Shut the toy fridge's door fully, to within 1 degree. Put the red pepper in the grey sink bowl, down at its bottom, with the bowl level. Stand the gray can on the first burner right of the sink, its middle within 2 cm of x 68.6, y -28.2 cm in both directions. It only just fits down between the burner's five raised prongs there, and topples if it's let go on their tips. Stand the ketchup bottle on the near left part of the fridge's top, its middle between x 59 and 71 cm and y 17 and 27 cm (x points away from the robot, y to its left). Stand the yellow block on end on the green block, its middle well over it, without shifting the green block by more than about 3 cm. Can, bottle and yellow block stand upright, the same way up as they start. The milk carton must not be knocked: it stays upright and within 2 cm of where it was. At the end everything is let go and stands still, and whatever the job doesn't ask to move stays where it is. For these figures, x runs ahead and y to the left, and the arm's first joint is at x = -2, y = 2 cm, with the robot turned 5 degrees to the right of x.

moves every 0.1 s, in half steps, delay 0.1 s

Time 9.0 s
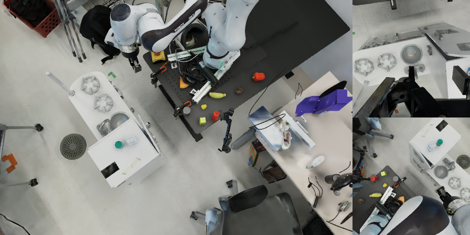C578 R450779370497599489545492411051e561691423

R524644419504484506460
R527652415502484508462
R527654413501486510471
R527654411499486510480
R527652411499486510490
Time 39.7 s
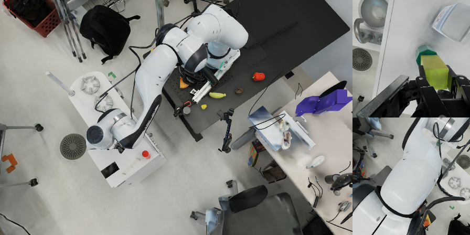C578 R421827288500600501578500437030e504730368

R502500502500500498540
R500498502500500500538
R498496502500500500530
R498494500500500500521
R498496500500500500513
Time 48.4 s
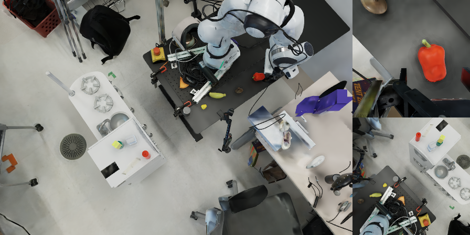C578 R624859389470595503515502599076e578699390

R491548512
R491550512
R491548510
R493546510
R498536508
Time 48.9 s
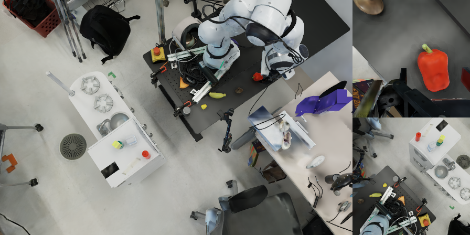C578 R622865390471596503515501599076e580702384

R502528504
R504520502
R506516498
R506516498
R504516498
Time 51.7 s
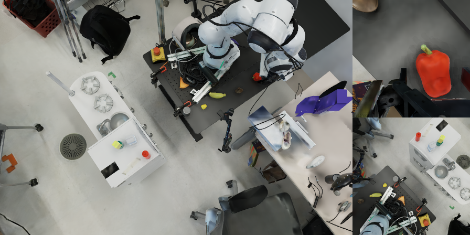C578 R621869391470595504515500599076e583706379

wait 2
R500500500500498500460
R500500500500498500460
R500500500500500500460
R500500500500500500460
R500500500500500500460
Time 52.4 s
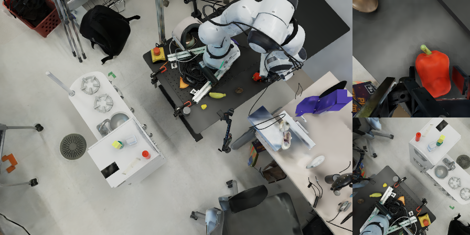C578 R621869391470595504515500599050e583705379

R500500500500500500460
R500500500500500500461
R500502500500500500461
R500502500500500500461
hold
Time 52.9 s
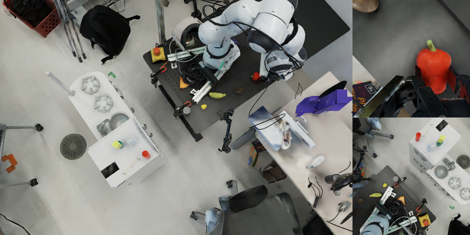C578 R621869391470595504515500599039e583705380

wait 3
R502484498
R502466498
R500434496500502504490
R494406492502502506490
R481396481502504506490
R468398470500504506490
R444404459498510508490
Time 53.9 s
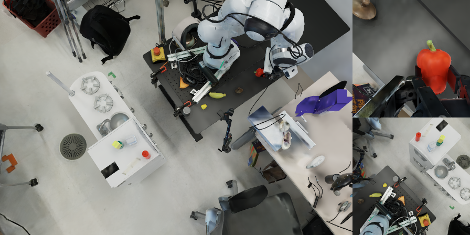C578 R623857393468594509519497598039e577699392

R431408450495514510490
R399410438493526510490
R376410431493538510490
R353424434498552508490
R341438443502564506490
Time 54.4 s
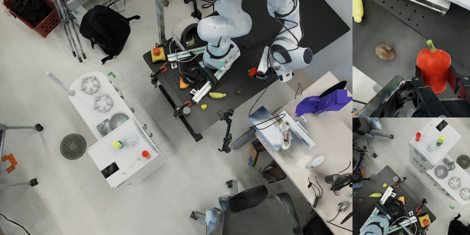C578 R606841386462591517539499592039e571693426

R336460457506578502490
R334476465508588500490
R339492473508598498490
R345500478508602496490
R349508480508606496490
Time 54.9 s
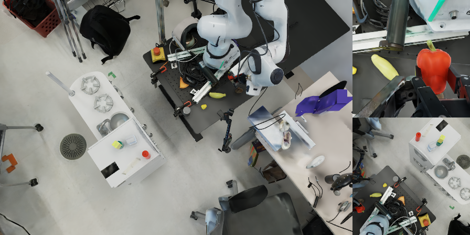C578 R574835377473589536581501559039e569695439

R353512480508608496490
R351520478506610496490
R349528476504610496490
R345538470502604496490
R342544463500598494490
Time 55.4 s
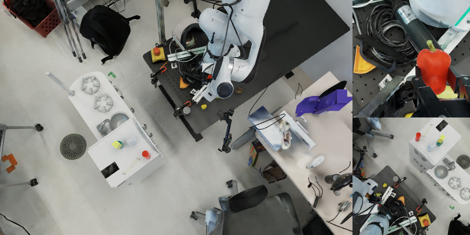C578 R544837375501589546600502494039e570693425

R338552457498588494490
R334560457496580496490
R330568457494570498490
R328574459494562500490
R326580461492552502490
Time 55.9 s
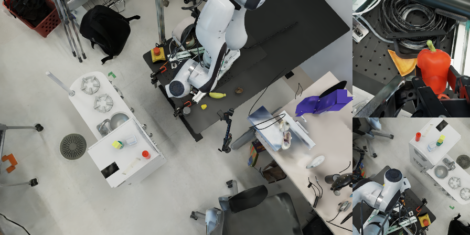C578 R513843370522591535583502444039e549692407

R324584462492546506490
R324590464492540508490
R324596466489534509490
R324602466489530511490
R323608468487528515490
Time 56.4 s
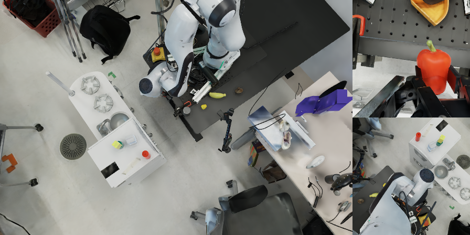C578 R482853364523595522565502424039e525699397

R325614469487524517490
R327620471487522519490
R333628469487518519490
R335634469487516521490
R342644467485514523490
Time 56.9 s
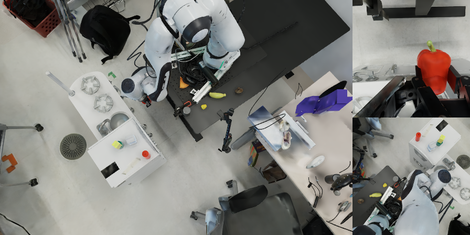C578 R451867358512599510553502415039e506712391

R344652468485512525490
R354664466485510527490
R360672466483510527490
R372682465482508529490
R380690465482506529490
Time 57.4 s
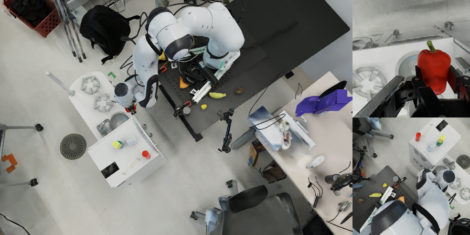C578 R425888349493600499547502412039e491734384

R394702468482506529490
R403710471482504531490
R419708476482504529490
R433704482484504529490
R450680491489504523490
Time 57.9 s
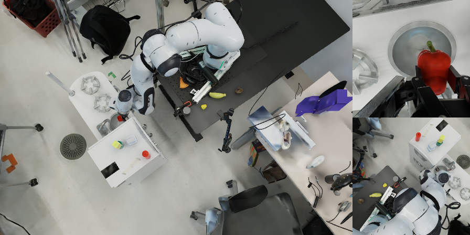C578 R408915341475596488545500411039e482765380

R460656498491504518490
R472626502495504512490
R476604507498502508490
R483584511
R491574516
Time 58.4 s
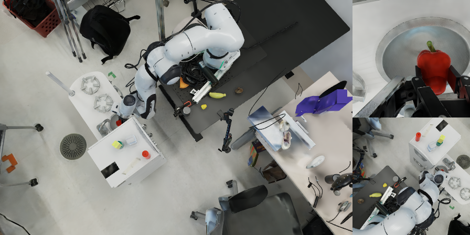C578 R401935337467593483545499411039e484791381

R501568520
R507564524
R511558527502504496490
R514554529502504494490
R516550529504504494490
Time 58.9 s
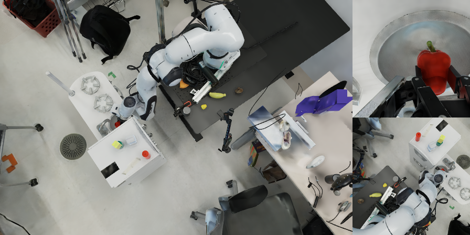C578 R398938336464592482545500411039e486799382

R518546531504504494490
R520544531504502494490
R522546531504502494490
R518540529
R511528521
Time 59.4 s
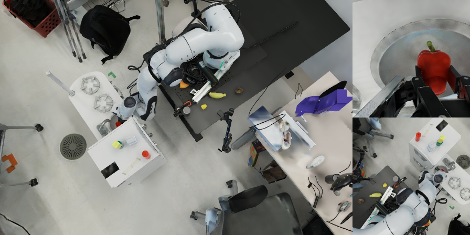C578 R400942338466592483544500410039e486801382

R501512512
R496500504
R494494500
R496494498
R502496498
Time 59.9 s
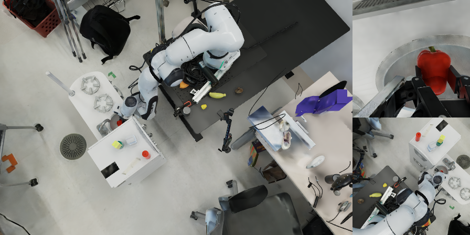C578 R400945340466593484544500410039e487804383

R504498500
R506498500
R506498500
R506498500
R506498500
R506498500
R504498500
R504498502
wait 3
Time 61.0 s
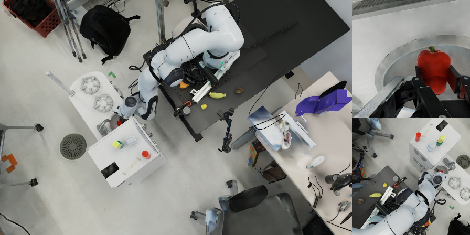C578 R401945340466593484544500410039e487804383

hold
hold
hold
hold
hold
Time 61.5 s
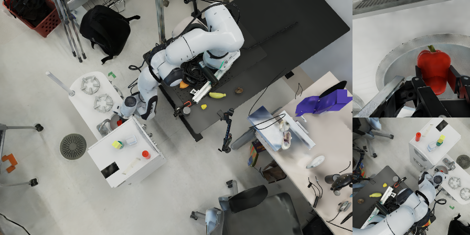C578 R401944340466593484544500410039e487803383

hold
R498500498500500500540
R498500498500500500540
R498500498500500500540
R498500500500500500535
R498500500500500500526
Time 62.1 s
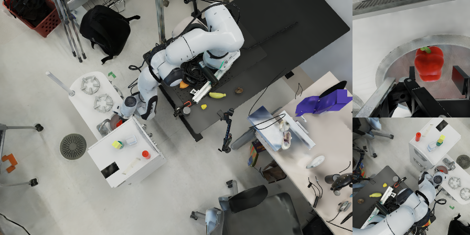C578 R401944340467593484544500410059e487803383

R498500500500500500518
R498500500500500500509
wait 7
R506482502
R514464507
R527432511500496496500
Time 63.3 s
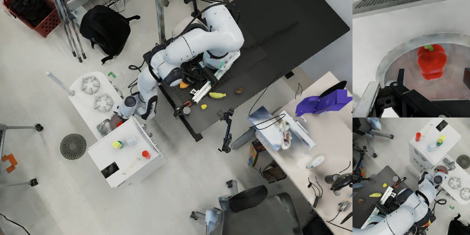C578 R400944340467593484544500410081e486801383

R541402518500490492500
R561370525501480482500
R578346532501472476500
R600330539502462472500
R624324547502456468500
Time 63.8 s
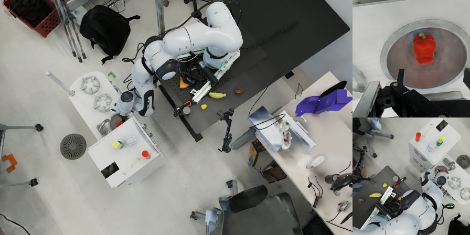C578 R404928340474594480552497415081e480781387

R648328546502450468500
R660332545502446470500
R668344539499442474500
R670352537499440480500
R670364533497438486500
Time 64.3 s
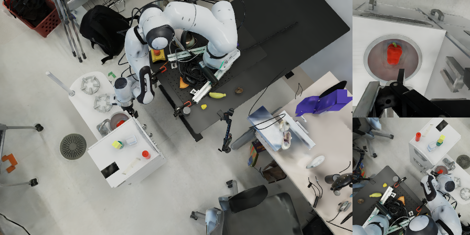C578 R425899343499597474576484437081e477749407

R669372529494438492500
R665380525494438496500
R661384523492436502500
R657388521492436508500
R653392520491436512500
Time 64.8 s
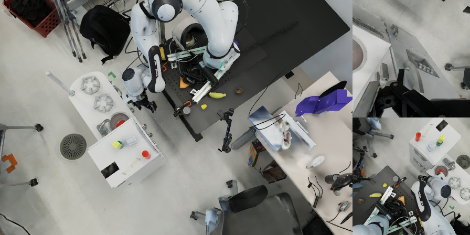C578 R456876343517594471594476476081e487728423

R649396520491436518500
R645398518491434522500
R641402518489434525500
R637406515489434527500
R623420517488438529500
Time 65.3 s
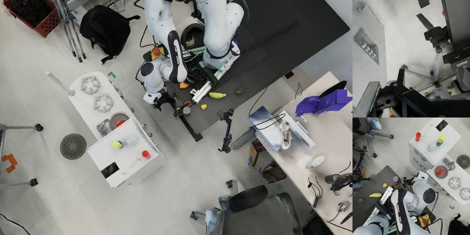C578 R489857341524592470596483524081e500714432

R610434512488442529500
R574470504489456523500
R542500492491468520500
R505518478489484515500
R482524465489494513500
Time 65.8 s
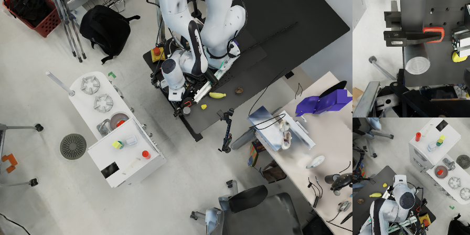C578 R514850345526593475582492557081e512706436

R466514464489502513500
R458504466491504512500
R450492467491506512500e493500484
R448488467489508511500
R448488467489510511500
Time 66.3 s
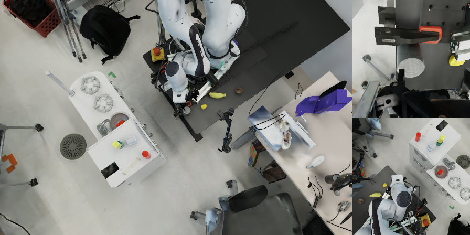C578 R517854344526594476578494562081e509706429

R452488467489510509500
R459490472494510508500
R475492479496508504500
R489496487
R498498496
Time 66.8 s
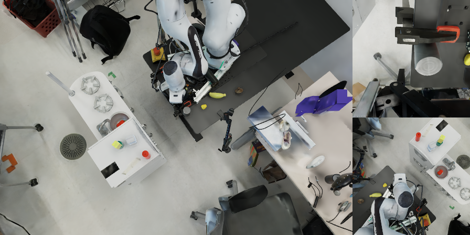C578 R510853341521593471581500559081e509706429

hold
R502500504
R502500504
R502500504
R502500504
R502500504
R502500504
R502500504
R502500504
R502500504
R502500502
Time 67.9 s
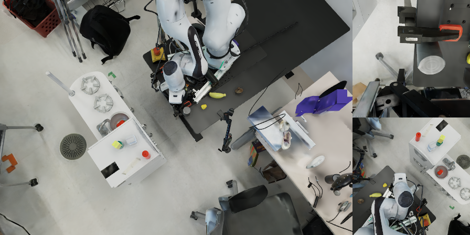C578 R510853340521593471582500558081e509706429

R504500502
hold
hold
hold
hold
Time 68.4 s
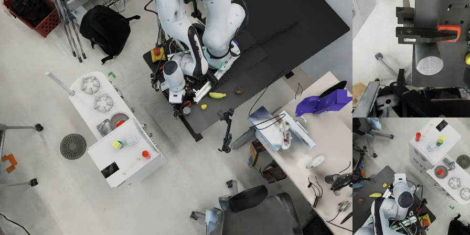C578 R510853340521593471582499558081e508706428

hold
R500510496
R502522494
R504532492
R503536486
R501538482
R497538482
R497536482
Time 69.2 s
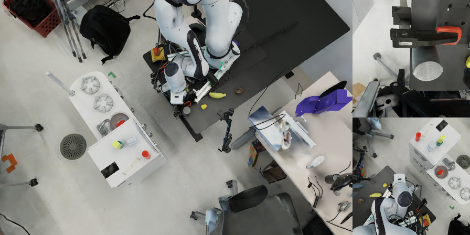C578 R512858340522593471581499558081e505708422

R497536482
R499526486
R499518490
R500512492
R498510494
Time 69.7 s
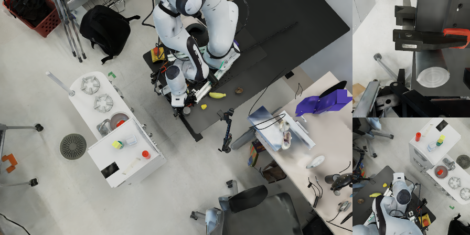C578 R512861338521593471580501559081e503709414

R500510496
R500510496
R502508494
R504506494
R504504494
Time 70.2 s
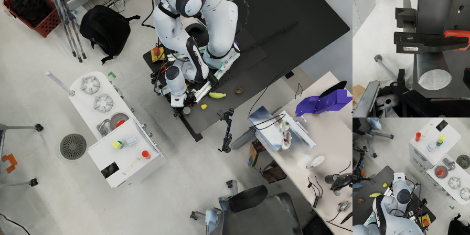C578 R512862338520594471581500558081e503709413

R504504496
hold
hold
hold
hold
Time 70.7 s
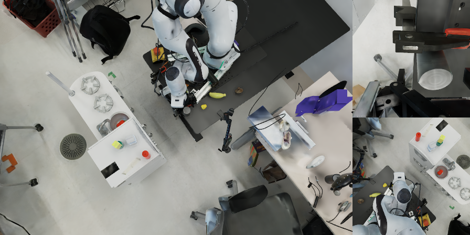C578 R512863338521593471581499558081e502710413

hold
hold
R498498502500498502460
R498498502500498502460
R500500502500498502460
R500500502500498502460
